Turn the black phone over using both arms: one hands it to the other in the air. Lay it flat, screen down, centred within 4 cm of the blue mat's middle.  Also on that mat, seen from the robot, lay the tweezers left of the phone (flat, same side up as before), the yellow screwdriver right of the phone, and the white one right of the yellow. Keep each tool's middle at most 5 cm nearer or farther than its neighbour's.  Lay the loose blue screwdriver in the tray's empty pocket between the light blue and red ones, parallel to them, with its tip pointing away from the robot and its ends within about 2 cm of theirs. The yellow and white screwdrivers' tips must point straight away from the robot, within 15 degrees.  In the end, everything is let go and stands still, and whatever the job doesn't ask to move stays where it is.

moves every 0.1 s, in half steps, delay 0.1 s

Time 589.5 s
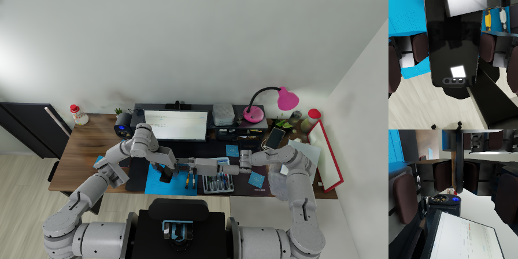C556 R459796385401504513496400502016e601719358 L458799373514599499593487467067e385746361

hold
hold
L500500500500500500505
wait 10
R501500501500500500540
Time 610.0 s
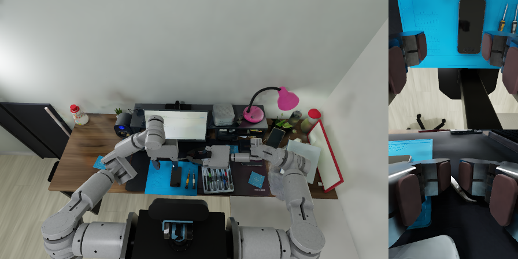C556 R486828415406530518520505598022e595724358 L455793380500600500600500494089e396736363

hold
hold
L500500500500500500506
hold
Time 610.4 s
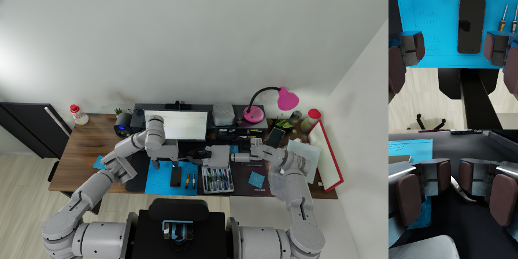C556 R486828415406530518520505598022e595724358 L455793380500600500600500494094e396736363

hold
L500500500500500500506
hold
hold
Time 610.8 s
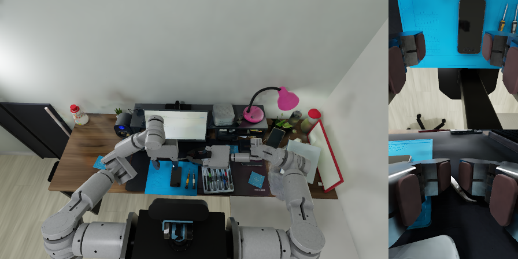C556 R486828415406530518520505598022e595724358 L455793380500600500600500494090e396736363

L500500500500500500507
hold
hold
L500500500500500500506
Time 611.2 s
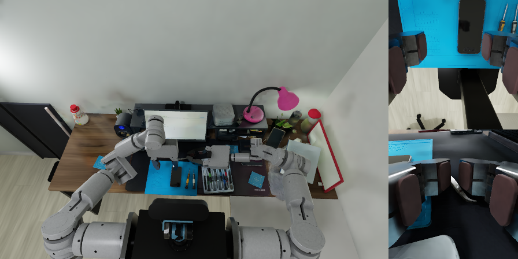C556 R486828415406530518520505598022e595724358 L455793380500600500600500494092e396736363

hold
hold
L500500500500500500506
hold
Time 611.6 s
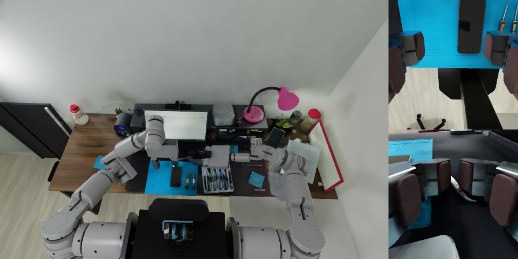C556 R486828415406530518520505598022e595724358 L455793380500600500600500494092e396736363

hold
R500502500500500500493 L500500500500500500505
R500502500500500500493
hold
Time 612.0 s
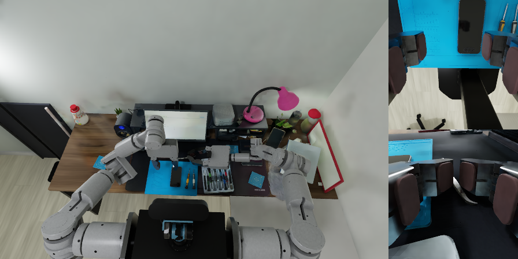C556 R486828415406530518520505598016e595724358 L455793380500600500600500494091e396736363

hold
hold
hold
hold
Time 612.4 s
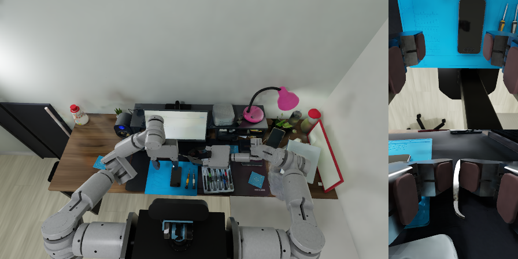C556 R486828415406530518520505598015e595724358 L455793380500600500600500494093e396736363

hold
hold
hold
hold
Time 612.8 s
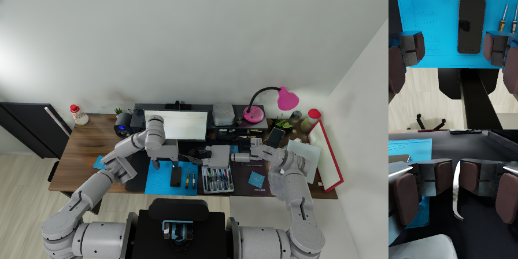C556 R486828415406530518520505598016e595724358 L455793380500600500600500494091e396736363

L500500500500500500505
hold
hold
L500500500500500500505
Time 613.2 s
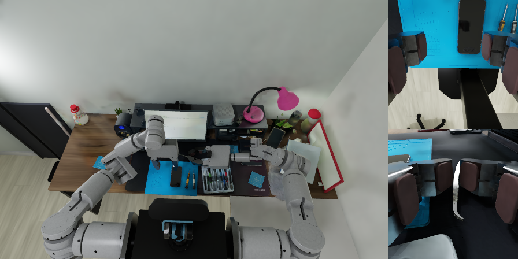C556 R486828415406530518520505598016e595724358 L455793380500600500600500494092e396736363

hold
hold
L500500500500500500506
hold
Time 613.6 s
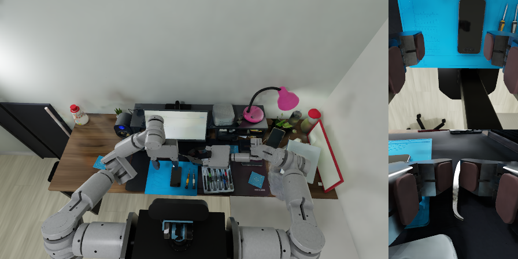C556 R486828415406530518520505598016e595724358 L455793380500600500600500494094e396736363

hold
L500500500500500500507
hold
hold
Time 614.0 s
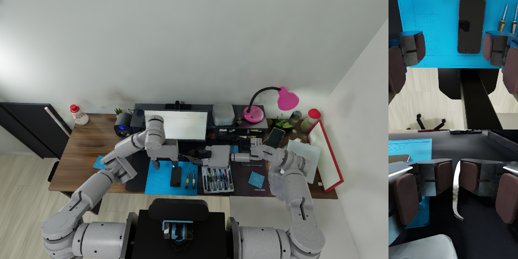C556 R486828415406530518520505598016e595724358 L455793380500600500600500494090e396736363

L500500500500500500506
hold
hold
L500500500500500500506
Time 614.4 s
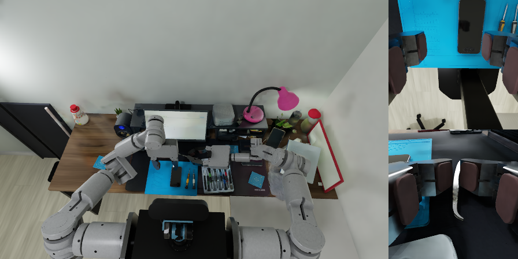C556 R486828415406530518520505598016e595724358 L455793380500600500600500494092e396736363

hold
hold
L500500500500500500506
hold
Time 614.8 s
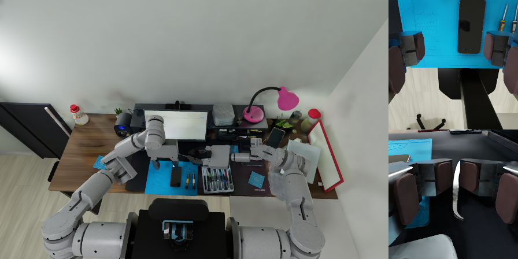C556 R486828415406530518520505598016e595724358 L455793380500600500600500494092e396736363

hold
L500500500500500500505
hold
hold
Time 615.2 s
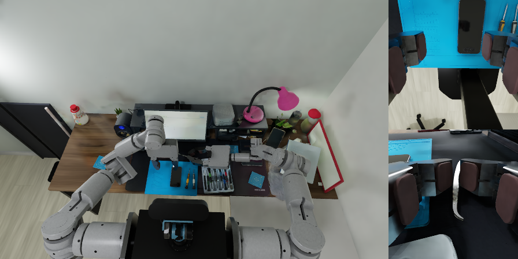C556 R486828415406530518520505598016e595724358 L455793380500600500600500494091e396736363

hold
hold
hold
hold
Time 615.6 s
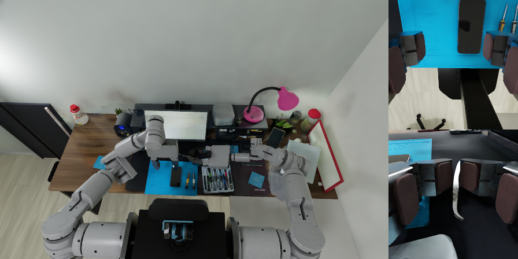C556 R486828415406530518520505598016e595724358 L455793380500600500600500494094e396736363

hold
hold
hold
hold
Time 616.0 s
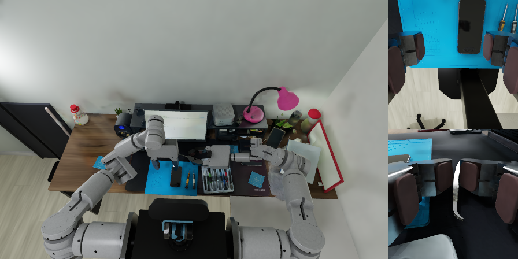C556 R486828415406530518520505598016e595724358 L455793380500600500600500494091e396736363

L500500500500500500505
hold
hold
L500500500500500500505
